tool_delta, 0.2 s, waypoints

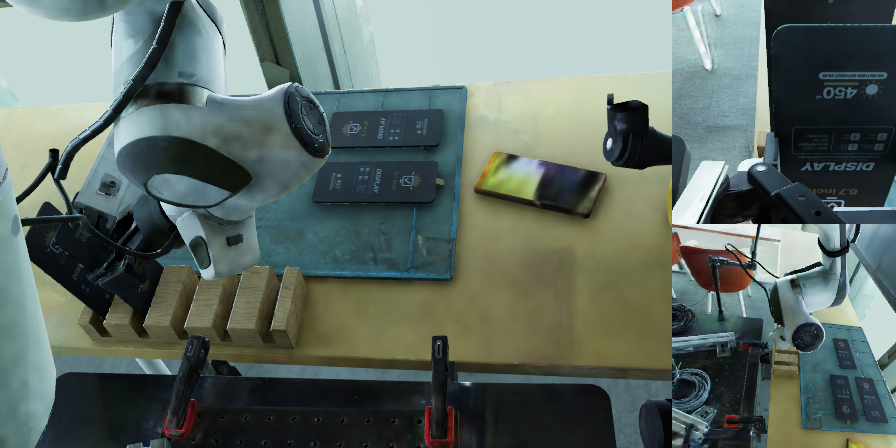R -380 603 513, -82 56 13, 15 0 99, 72. Camera 714, -14 75 64, 98 19 0

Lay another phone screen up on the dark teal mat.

R534498474501486500459
